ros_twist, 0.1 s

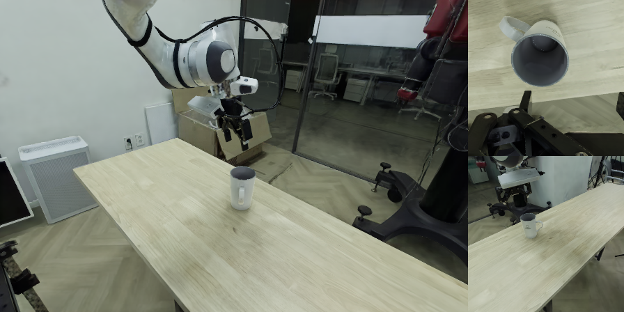R 741 77 207, 19 -10 -98, 25 97 -5, 88. Camera 222 -335 513, 69 56 -46, 65 -76 4

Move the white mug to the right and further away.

twist: {linear: {x: 0.000, y: 0.000, z: 0.000}, angular: {x: 0.00, y: 0.00, z: 0.00}}
gripper: {position: 0.088}
